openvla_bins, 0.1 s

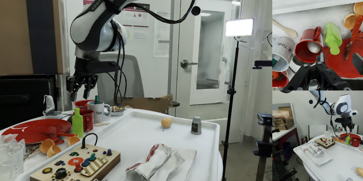R -222 30 717, -26 90 34, -55 15 -82, 57. Camera 328, 1 -98 -18

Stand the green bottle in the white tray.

128 128 128 128 128 128 165
